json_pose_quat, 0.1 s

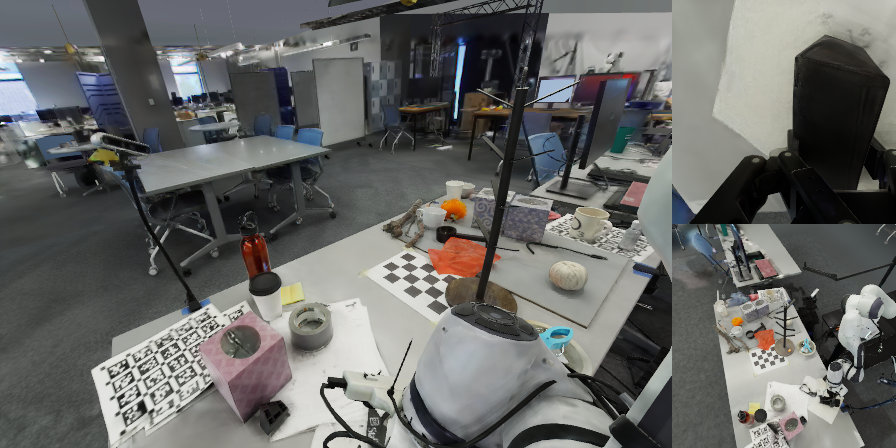R 516 390 24, 8 41 -91, -50 -78 -39, 50. Camera 428 477 542, 71 -54 -45, -63 -77 -7
{"arm": {"position": [0.516, 0.390, 0.024], "rotation": [0.212, -0.942, 0.260, 0.016], "gripper": 0.050}}

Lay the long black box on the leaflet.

{"arm": {"position": [0.530, 0.394, 0.031], "rotation": [0.218, -0.943, 0.253, 0.008], "gripper": 0.010}}
